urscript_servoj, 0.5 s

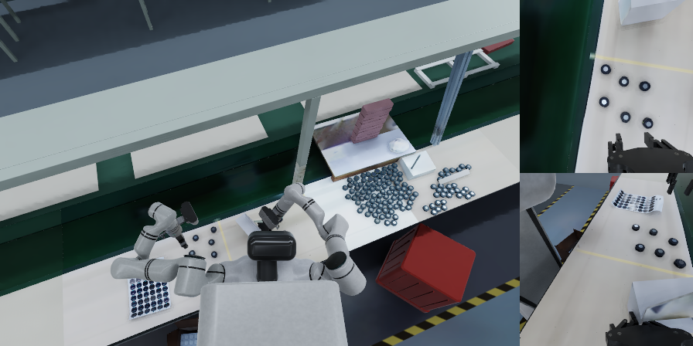R joints 54 115 -102 -61 -110 -91 91, 257 30 77, -30 48 -82, 81 59 5, 2. L joints -9 -70 82 117 106 113 -150, 207 366 157, 0 0 -100, -86 -50 0, 43. Camera -190 3 1409, 51 2 -86, -1 -100 -2
servoj([0.9511, 2.0049, -1.7820, -1.0559, -1.9240, -1.5872, 1.5829]) # right
rq_move(247) # right
servoj([-0.1632, -1.2142, 1.4259, 2.0336, 1.8556, 1.9790, -2.6266]) # left
rq_move(84) # left

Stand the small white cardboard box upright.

servoj([1.3270, 2.0531, -1.9580, -1.0418, -2.0326, -1.6081, 1.5725]) # right
rq_move(255) # right
